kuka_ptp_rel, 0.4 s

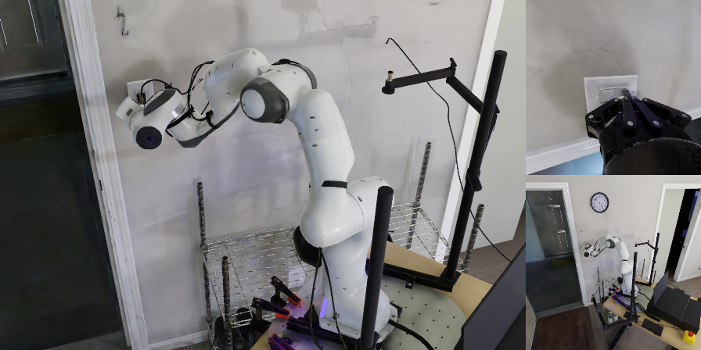R joints -19 31 18 -97 -116 135 36, 813 -149 308, 72 -63 -28, -22 17 -96, 0. Camera -508 1083 1397, 45 -65 -61, -82 -57 0

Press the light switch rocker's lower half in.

PTP_REL {A1 1.08, A2 -4.93, A3 1.24, A4 -6.64, A5 0.85, A6 -3.77, A7 2.83}
GRIP(40.4)
